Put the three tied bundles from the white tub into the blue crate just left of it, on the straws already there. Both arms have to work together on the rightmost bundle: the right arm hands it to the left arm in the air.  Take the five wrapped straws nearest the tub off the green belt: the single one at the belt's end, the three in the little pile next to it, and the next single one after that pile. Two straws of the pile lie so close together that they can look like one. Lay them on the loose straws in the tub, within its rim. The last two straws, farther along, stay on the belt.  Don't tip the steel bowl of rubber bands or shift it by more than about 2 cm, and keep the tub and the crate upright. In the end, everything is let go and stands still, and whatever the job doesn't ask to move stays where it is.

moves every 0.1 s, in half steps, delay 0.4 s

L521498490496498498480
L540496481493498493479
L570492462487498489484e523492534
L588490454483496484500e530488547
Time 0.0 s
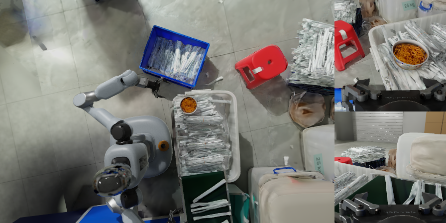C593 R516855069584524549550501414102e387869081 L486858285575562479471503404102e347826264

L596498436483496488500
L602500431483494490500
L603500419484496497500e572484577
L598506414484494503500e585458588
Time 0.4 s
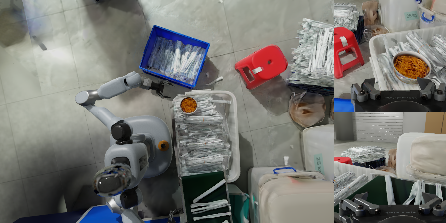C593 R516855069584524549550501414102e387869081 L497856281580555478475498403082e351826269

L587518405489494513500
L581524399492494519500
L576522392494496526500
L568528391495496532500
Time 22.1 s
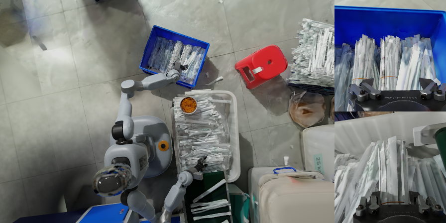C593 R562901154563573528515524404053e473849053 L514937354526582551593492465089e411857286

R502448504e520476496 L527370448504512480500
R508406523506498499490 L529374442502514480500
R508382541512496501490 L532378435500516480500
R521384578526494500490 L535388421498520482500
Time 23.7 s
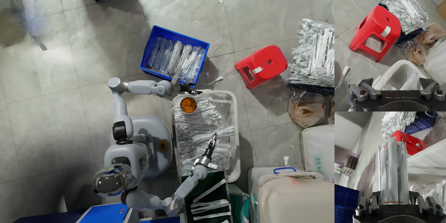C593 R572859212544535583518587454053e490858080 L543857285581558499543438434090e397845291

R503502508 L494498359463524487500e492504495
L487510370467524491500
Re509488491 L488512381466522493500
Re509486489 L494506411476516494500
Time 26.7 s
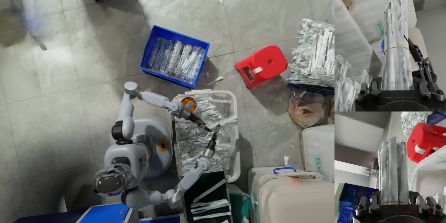C593 R576854227539519590514595474053e493861091 L561858214578526443506406466057e417859285

R500500500500500500527
R500500500500500500523
R500498500500500500508
R490494477 L492494523504496500490
R480488452 L484488545510494501490
R473486413492504495475 L471482580516488503490
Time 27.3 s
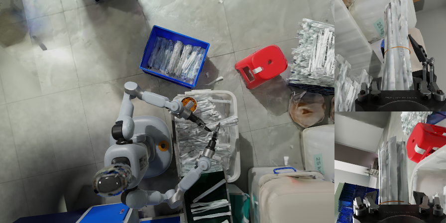C593 R576854227539519590514595473074e493861090 L561858214578526443506406466057e417859285

R466484389485504493474 L461478601518484504490
R469490377469508483481 L456474617522482504490
R475500373454510476494 L453474620524482506490
R476502383450510472500 L453472624524482504490
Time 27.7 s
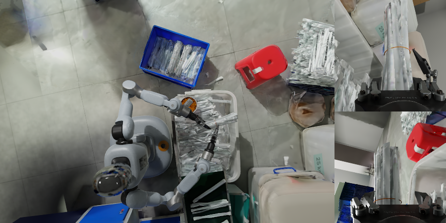C593 R573853221539520590514595472075e491860084 L559856221580528447508408463057e414855288

R484502388448510469500 L453474624524482504490e437482490
R482508384448508471500 L455482629522480506490
R483510374448506471500 L456482631522478504490
R488512364452502474500 L456496633520476504490
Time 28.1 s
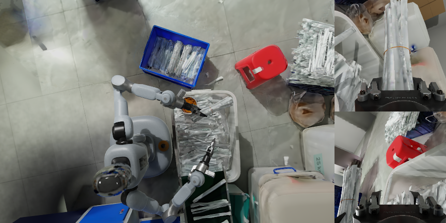C593 R568855196548537579522582448053e484853065 L551850245585537462516414451057e400841294

R488516364458496478500 L456510631520476504490e452502478
R490518361465492483500 L457534629518474504490e450494480
R490522359471490485500 L459548625516474505490
R495524353477490488500 L462570617511474507490
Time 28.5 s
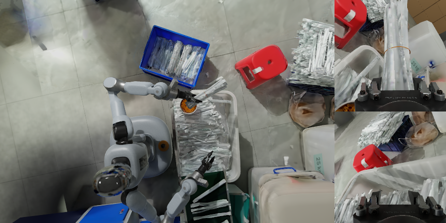C593 R565858171562552559533551421053e477841051 L542847271588544481526423441057e389841291

R495528353479488492500 L466578609512474505490
R499528347479488492500 L469596598508476505490e469498483
R501526348479488492500 L472606590506476505490e477494490
R498528357480488494500 L470614590507476507490
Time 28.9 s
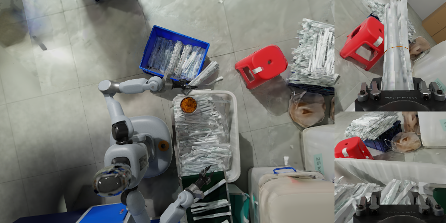C593 R563862144565556551545527415053e460824035 L534853297588547504539432438057e381843286

R499526369482490494500 L471616584506476505490
R501520400486494497500 L473616584506476505490
R500514428490496499500 L475614584506476505490
R501506464 L481618577503478506490
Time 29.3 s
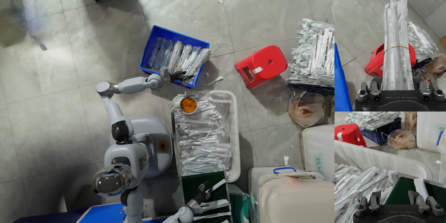C593 R562867116563558551556511418053e444804028 L529871318585547523551437441057e376844283

R501502484 L486624571499480510490
L495630556497482516490
L502634546494484518490
L516636523488490523490
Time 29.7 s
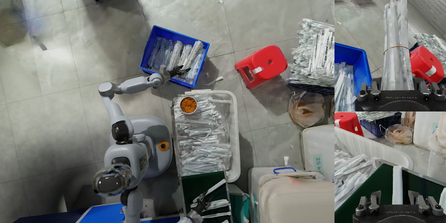C593 R562870099562561550561503421053e438795028 L524893336579547540562441448057e378848281

L523638512484492527490
L532632501482494526490e601550489
L535632493479496528490e610550482
L531616493482496525490
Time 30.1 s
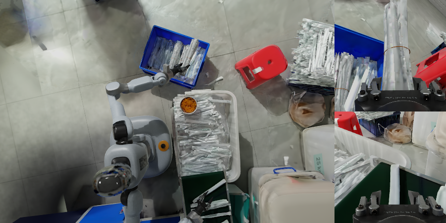C593 R562870098562561549560503420053e438795028 L524919346568557546573446458057e389855282

L526598498486496521490
L514576501491498513490
L506558503495498508490
L496548504
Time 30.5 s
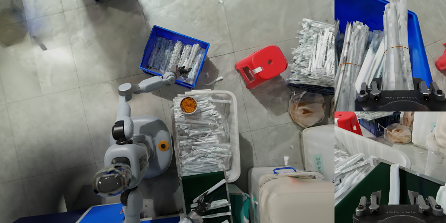C593 R562870097562561549560503420053e438795028 L530946345554574539584456467057e408864280

L498544500
L496526502
L496508502
hold
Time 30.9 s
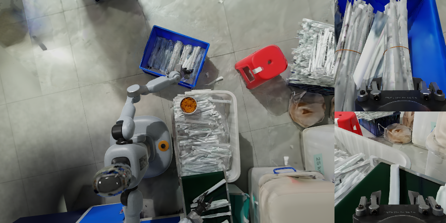C593 R562870097562561549560503420053e438794028 L533960344548580535587461471057e422867278

hold
hold
hold
hold
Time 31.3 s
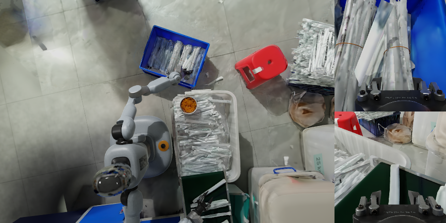C593 R562870097562561549560503420053e438795028 L533964344547581535588461471057e424868276

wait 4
R509526507498502502500 L498502502500500500522
R519550514498502504500 L500500500500500500522
R524568520497502506500 L494480495500500500519
R529572517495504508500 L491460493500500500506
R519558514497504506500 L487428487
R509538507 L484406479
R504520498 L488386473
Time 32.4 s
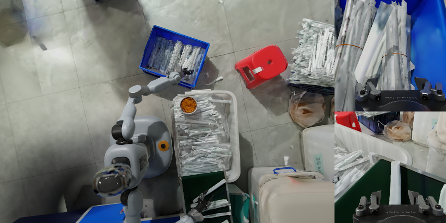C593 R564876099561563548560502420053e441800028 L533963344547581535588462471075e423868277

R500514496 L493378469
R496514496 L503374466e467488507
R496514496 L509374465e482494502
R496514496 L515388465
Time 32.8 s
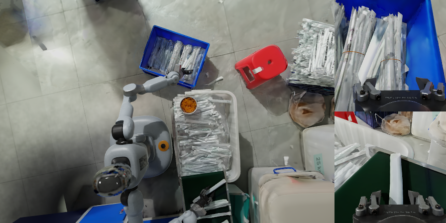C593 R567885102561565546559503419053e446808029 L529948342546581536588462472077e414865280

R496514496 L515400471
R496514496 L510428479
R496514496 L509448485
R496514496 L505476490
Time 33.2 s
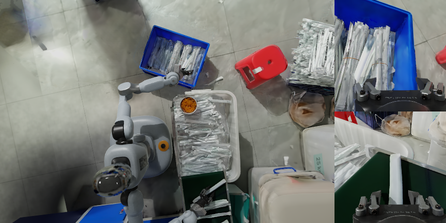C593 R568885102561565546559503419053e447809029 L529924336546581536588462472077e407861282

R496514496 L504490496
R496514496
R496514496
R496514496
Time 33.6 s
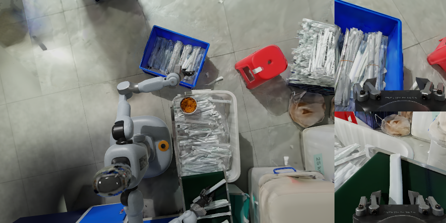C593 R568885102561565546559503419053e447809029 L530911332547581536588462471077e407859284

R496514496
R496514496
R496514496
R496510496500500502460
R496506496500500502460
R499506494498502502460
R499506492498502502476
R499506494498502502484
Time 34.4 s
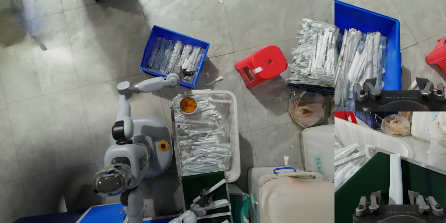C593 R567885102561565546559503419048e446809029 L530910332547581535588462471077e407859284

R498506496498500502484
R498506496500500502484
R498506496
R498506496
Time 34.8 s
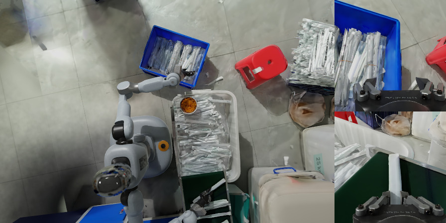C593 R567885102561565546559503419018e446809029 L530910332547581535588462471077e407859284

R498506496
R498506498
R492480501
R484456505
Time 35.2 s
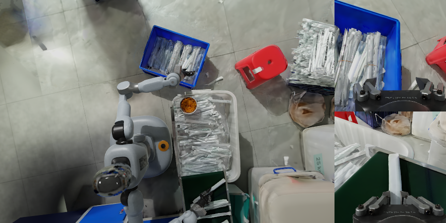C593 R567885102560565546559503419018e446808029 L530910332547581535588462471077e407859284

R475418534502502498490
R473392560507506495490
R476420608514510495490
R484460639520514496490
R482488663526514496490
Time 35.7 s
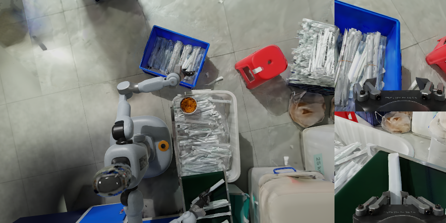C593 R564881102559567545557504418018e445806029 L530910332547581535588462471078e407859284

R484492661526514496490
R482498661526514500490e574644551
R484496661526516498490e578660573
R484510657526516500490
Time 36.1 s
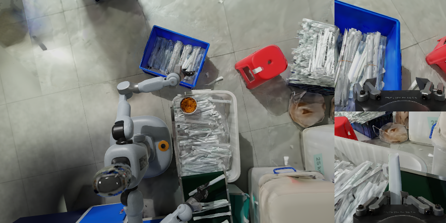C593 R561870122566561544547512413018e448810030 L530910332547581535588462471078e407859284

R483530653522514502490
R487568625510510505490
R491602602499504508490
R499620558491502509490e506570573
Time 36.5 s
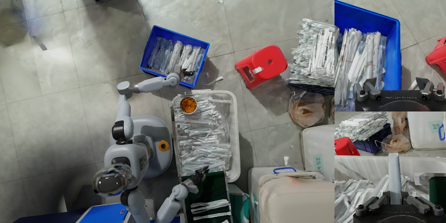C593 R560871151573553543535525410018e462836041 L530910332547581535588462471078e407859284

R501622532487500511490e493552554
R503594514489500509490
R503562510493498505490
R504526504498498502532
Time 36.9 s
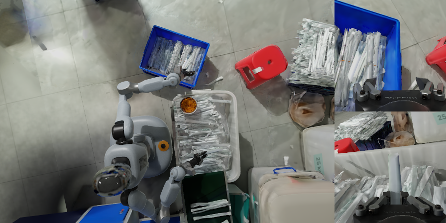C593 R558886174574554540529529409018e471858060 L530910332547581535588462471078e407859284

R504504502500500500532
R504494502502500498527
R502496500502502500510
hold
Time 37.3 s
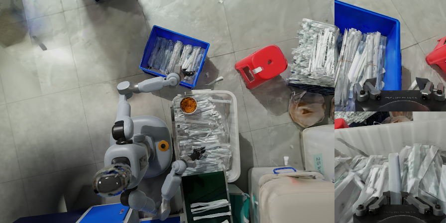C593 R558903177571560537528523407020e471864066 L530910332547581535588462471078e407859284

hold
hold
hold
R498476500
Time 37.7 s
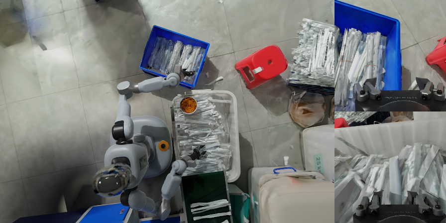C593 R558903177571560537528524407048e471864067 L530910332547581535588462471078e407859284

R496452502
R496410500
R499382494
R507374461503502492531
R514382429503504492531
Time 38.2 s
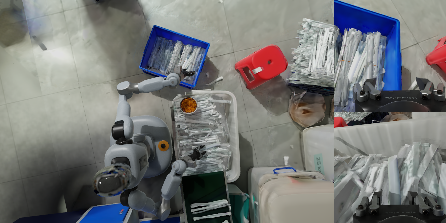C593 R557902177570561536527524407048e472864066 L530910332547581535588462471078e407859284

R523416396501508492522e481426416
R531438380503510490506e460416402
R529458370501510494500
R526462368501508494500
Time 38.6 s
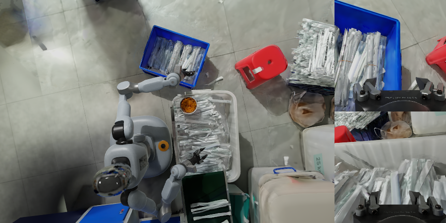C593 R556882172571561536526525407065e473859063 L530910332547581535588462471078e407859284

R526466366499508494500
R522474363494508497500
R520482363492506499500
R520488359490504497500
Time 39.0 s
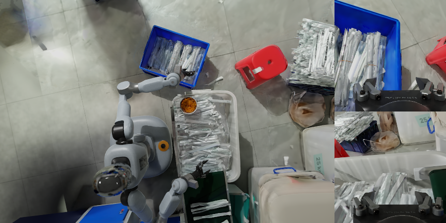C593 R562871148575557533522525406078e465843045 L530910332547581535588462471078e407859284

R517498357486502501500
R511504356484502503500
R510506358482500502500
R506514358480498504500
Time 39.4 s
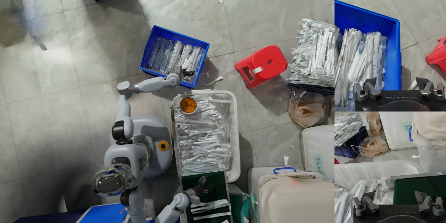C593 R566867123577557529520523405078e451820032 L530910332547581535588462471078e407859284

R506516368482500504500e481406510
R505514380484500505500e491422511
R504512414486498505500
R503508438490500503500
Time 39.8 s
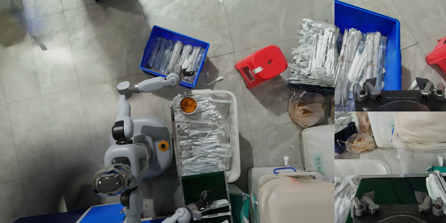C593 R568868096576560524521513403078e441796028 L530910332547581535588462471078e407859284

R500502472
R501500488
hold
hold
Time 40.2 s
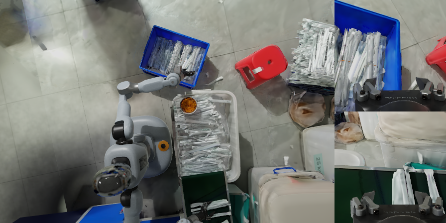C593 R569870075574565519521504402078e438784030 L530910332547581535588462471078e407859284

hold
hold
hold
hold
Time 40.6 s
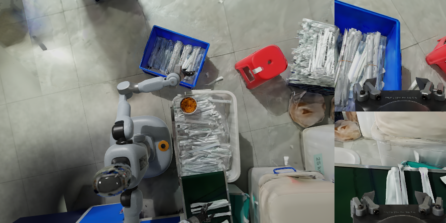C593 R569871072574565517521503402078e438783030 L530910332547581535588462471078e407859284

R508516501
R516536499
R522560500
R528570498
R524560498502502502500
R518542498
R512518497502502500460
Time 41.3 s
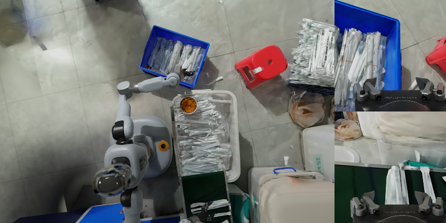C593 R571875072574565518522502402078e440789029 L530910332547581535588462471078e407859284

R504506498502500500460
R500502498500500500460
R498504498498500502460
R498504498498500502462
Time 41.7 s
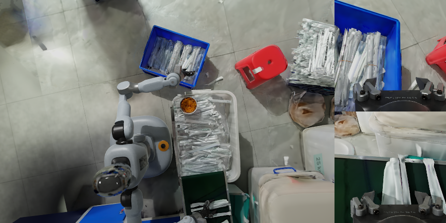C593 R575886072573566518521503402073e443802028 L530910332547581535588462471078e407859284

R498504500500502500475
R498504500500500500478
R498504502500500502477
R498504502500500502477
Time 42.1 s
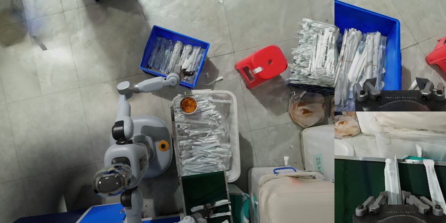C593 R576885072573566518522503402025e443803028 L530910332547581535588462471078e407859284

R498504502
R498504500
hold
R496480504
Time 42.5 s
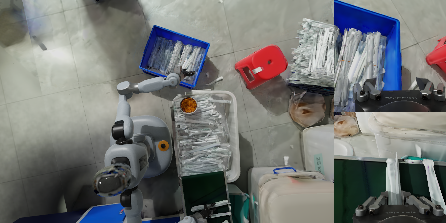C593 R576885072573566518521502402024e443803028 L530910332547581535588462471078e407859284

R495456508
R496418528500500498490
R498390548503500494490
R496414592507500491490
R493450622511500491490
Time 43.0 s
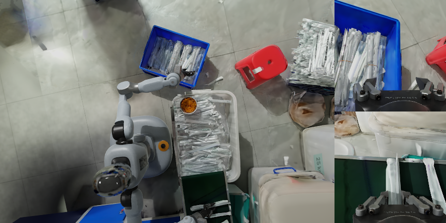C593 R574885073572567518521503402024e443802028 L530910332547581535588462471078e407859284

R485482649515498493490
R489484648515500491490
R487486649517500493490
R487486647517500493490e548646544
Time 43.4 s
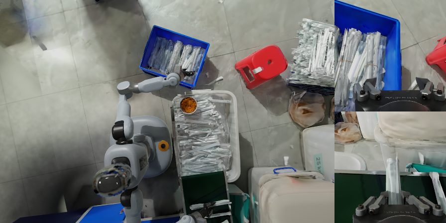C593 R572871084574565518519506402024e442800029 L530910332547581535588462471078e407859284

R489486648515500491490e555636557
R487488647517500491490
R487488645517500493490
R485492643515500493490
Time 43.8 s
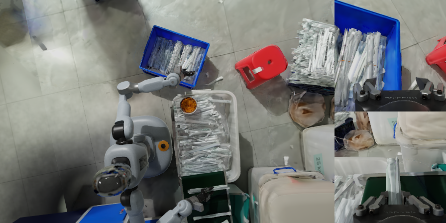C593 R569871112576561522517514402024e449823032 L530910332547581535588462471078e407859284

R488512639512500495490
R486536633510500499490
R491576600506500505490e528554569
R496604574499498506490e512538551
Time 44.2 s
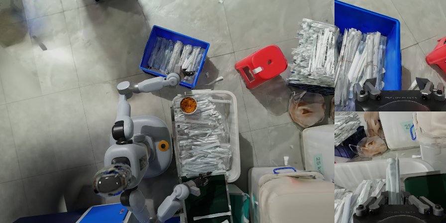C593 R566871140579556526516522404024e460848046 L530910332547581535588462471078e407859284

R503614536493498507490
R500614520495498512490
R506582503495500508490
R506556499496500504490
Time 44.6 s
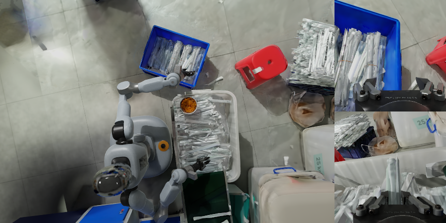C593 R564881163579554529517527405024e468862062 L530910332547581535588462471078e407859284

R506522499498502502532
R506504497500502500532
R506494499500502498528
R507496495500502500511
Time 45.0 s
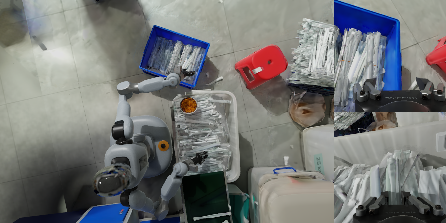C593 R563901168575560529517524405024e467866066 L530910332547581535588462471078e407859284

R507498495
R507498495
R505498494
R504498496
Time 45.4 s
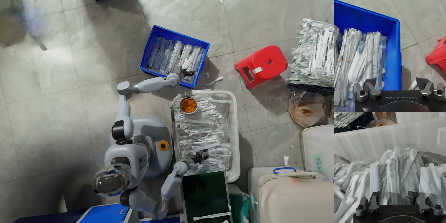C593 R564903168575560528517524404053e467867067 L530910332547581535588462471078e407859284

R502498496
hold
hold
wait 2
R498474500
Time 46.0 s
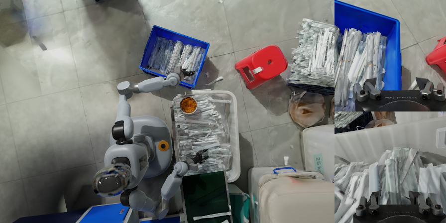C593 R564903168575561528516524404054e467867067 L530910332547581535588462471078e407859284

R496448502
R496402498
R495376492
R508374453503498492491
R519390415503498492491
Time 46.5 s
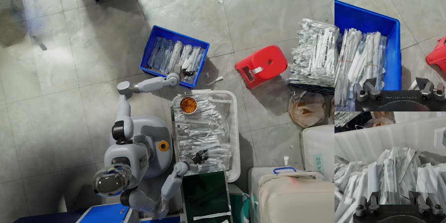C593 R563901167574562527515524404054e468866067 L530910332547581535588462471078e407859284

R529426378501500494493e471402391
R535444371501500492500e452388385
R535462356497500494500
R532466360499500494500
